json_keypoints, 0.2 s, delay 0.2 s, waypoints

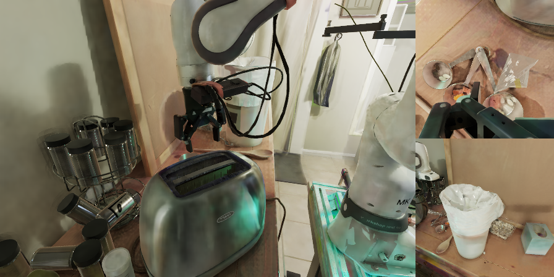R 433 15 142, -9 0 -100, 58 82 -5, 88. Camera 261 494 407, 29 -86 -43, -95 -31 -2
{"arm": {"points": [443.5, 16.0, 261.7, 402.2, -28.5, 145.0, 464.2, 59.3, 139.2]}}

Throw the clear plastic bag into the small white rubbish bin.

{"arm": {"points": [471.6, 21.0, 236.9, 420.7, -13.3, 120.6, 499.2, 60.0, 114.4]}}
